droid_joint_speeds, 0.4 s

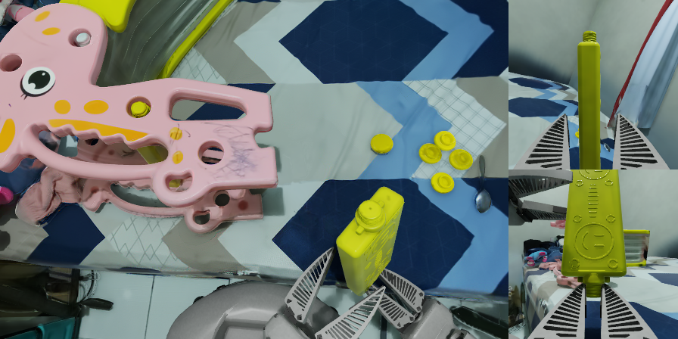R joints -71 -36 -8 -65 45 46 63, 389 -197 123, 62 78 1, 78 -62 0, 24. L joints 94 2 25 -130 -4 4 -18, 390 -119 286, 78 -62 0, -58 -73 36, 78. Camera 396 16 791, 29 5 -96, 7 -100 -3

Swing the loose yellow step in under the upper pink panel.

[0.00, 0.00, 0.00, 0.00, 0.00, 0.00, 0.00, 1.00, -0.09, -0.05, 0.03, 0.06, 0.02, 0.05, 0.02, 0.34]
